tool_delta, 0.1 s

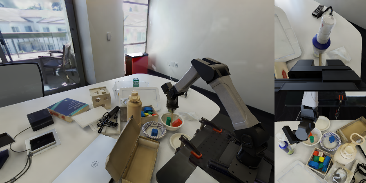R 273 569 791, 30 72 63, 95 -15 -28, 7. Camera 637, 1 47 88, 100 -3 0

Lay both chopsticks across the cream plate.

R513500493500501501494
